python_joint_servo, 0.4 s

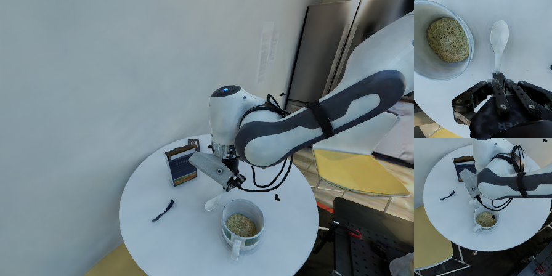R joints 6 13 5 -113 -6 125 116, 586 97 75, -1 -5 -100, 97 -24 0, 10. Camera 427 467 532, 45 -71 -53, -86 -51 -3
arm.servo_j([0.103, 0.223, 0.086, -1.972, -0.102, 2.176, 2.033])
arm.gripper.move(0.010)

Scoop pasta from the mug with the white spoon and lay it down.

arm.servo_j([0.262, 0.039, 0.125, -1.978, -0.310, 1.793, 2.286])
arm.gripper.move(0.000)
